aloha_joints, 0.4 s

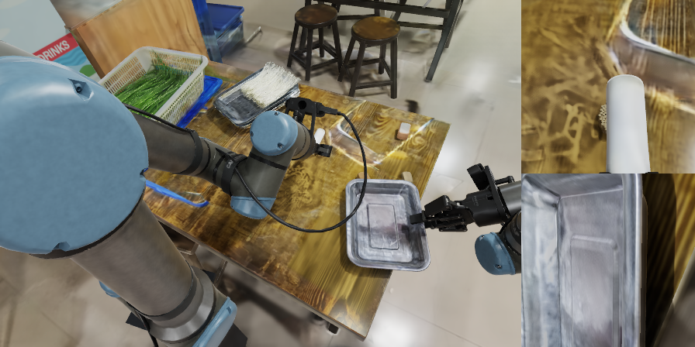R joints -68 -124 -145 16 145 21, 323 -150 26, -13 82 -56, 9 -55 -83, 28. L joints -108 -93 -144 4 97 -8, 424 128 128, 63 -9 -77, -14 -99 0, 18. Camera -114 4 743, 55 29 -78, 30 -94 -14
[-1.882, -1.626, -2.511, 0.072, 1.688, -0.140, 0.21, -1.184, -2.162, -2.538, 0.276, 2.536, 0.358, 0.32]

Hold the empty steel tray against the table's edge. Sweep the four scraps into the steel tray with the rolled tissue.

[-1.882, -1.626, -2.511, 0.072, 1.688, -0.140, 0.00, -1.183, -2.160, -2.541, 0.277, 2.533, 0.358, 0.28]
